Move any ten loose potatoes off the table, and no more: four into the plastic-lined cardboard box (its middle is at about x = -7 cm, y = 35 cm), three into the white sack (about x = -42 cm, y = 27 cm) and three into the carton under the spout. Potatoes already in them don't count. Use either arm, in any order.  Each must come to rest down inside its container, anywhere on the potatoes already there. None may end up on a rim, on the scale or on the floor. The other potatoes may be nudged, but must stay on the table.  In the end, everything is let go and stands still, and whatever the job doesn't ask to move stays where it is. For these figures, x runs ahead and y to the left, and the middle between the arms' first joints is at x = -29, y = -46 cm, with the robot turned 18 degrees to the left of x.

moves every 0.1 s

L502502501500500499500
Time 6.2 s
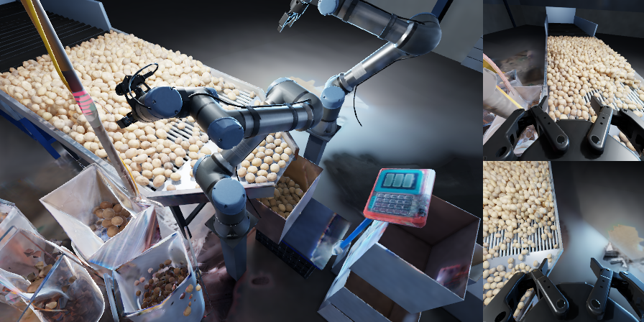C550 R559626572462587533566501575087 L411631407441556558567495574088

L507509505499502495500
L516519510498504489500
L525529515497506483500
L533535516495507480500
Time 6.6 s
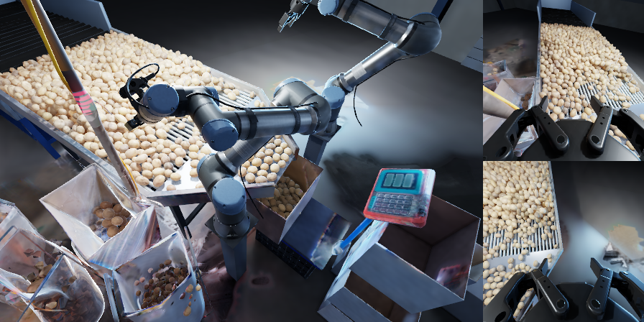C550 R559626572462587533566501575087 L418639411453566559570487571088

L541541516492509477500
L548544514488510475500
L553545510484511474500
L556544504481511476500
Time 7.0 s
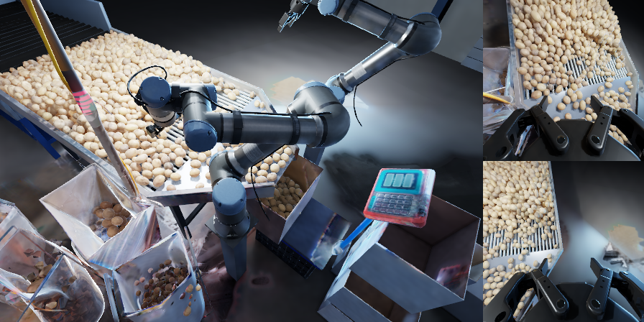C550 R559626572462587533566501575087 L436655415484585550573476565088

L555541497478512478500
L553537491475513482500
L547531485473513485500
L540525482473513490500
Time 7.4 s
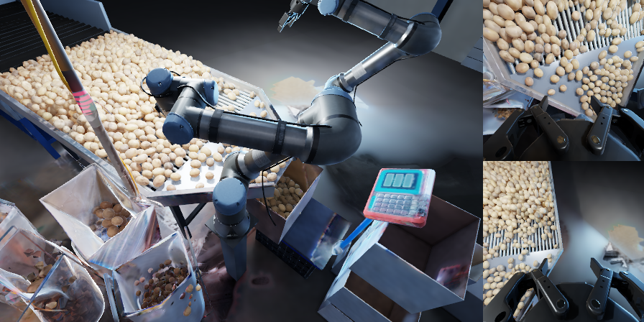C550 R559626572462587533566501575087 L455668411510598520578480560088

L531519481475512493500
L523514483478511497500
L516510485482509499500
L510506489486508500500
